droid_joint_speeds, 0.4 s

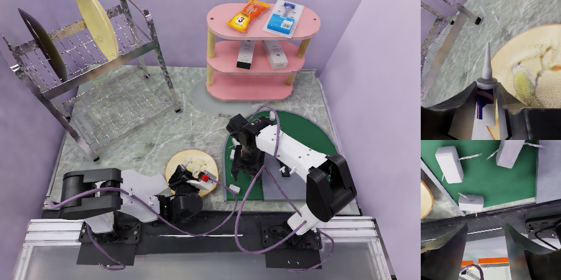R joints 36 90 67 -70 0 49, 175 -141 99, -4 -3 -100, -22 -98 4, 49. L joints -80 93 24 39 -72 13, 206 73 86, 98 -11 -16, -19 -74 -65, 26. Camera -175 -9 962, 50 -1 -87, 2 -100 3

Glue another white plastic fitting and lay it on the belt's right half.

[0.11, 0.06, -0.09, 0.15, 0.01, 0.15, 0.44, 0.00, 0.00, 0.00, 0.00, 0.00, 0.00, 1.00]
